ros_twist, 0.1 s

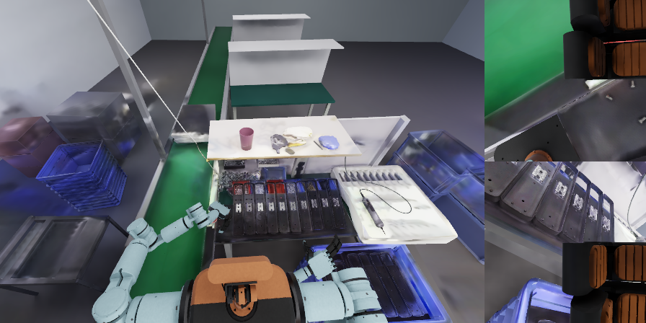R 276 -418 156, 78 -1 -62, -1 100 -2, 145, tips -79 -43 124, -126 -204 92, -101 -217 86, -14 -82 62, 5 -92 53. L 442 106 124, -50 39 -77, 85 4 -52, 139, tips -80 50 120, -116 206 91, -89 216 89, -12 83 62, 8 92 53. Camera -84 0 1219, 68 -4 -73, -6 -100 0

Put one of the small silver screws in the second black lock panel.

right_twist: {linear: {x: 0.000, y: 0.000, z: 0.000}, angular: {x: 0.00, y: 0.00, z: 0.00}}
right_gripper: {position: 0.145}
right_thumb: {thumb_x: 0.000, thumb_y: 0.000, thumb_z: 0.000}
right_index: {index_x: 0.000, index_y: 0.000, index_z: 0.000}
right_middle: {middle_x: 0.000, middle_y: 0.000, middle_z: 0.000}
right_ring: {ring_x: 0.000, ring_y: 0.000, ring_z: 0.000}
right_little: {little_x: 0.000, little_y: 0.000, little_z: 0.000}
left_twist: {linear: {x: 0.003, y: -0.014, z: -0.014}, angular: {x: 0.03, y: 0.11, z: 0.09}}
left_gripper: {position: 0.139}
left_thumb: {thumb_x: 0.000, thumb_y: 0.000, thumb_z: 0.000}
left_index: {index_x: 0.000, index_y: 0.000, index_z: 0.000}
left_middle: {middle_x: 0.000, middle_y: 0.000, middle_z: 0.000}
left_ring: {ring_x: 0.000, ring_y: 0.000, ring_z: 0.000}
left_little: {little_x: 0.000, little_y: 0.000, little_z: 0.000}
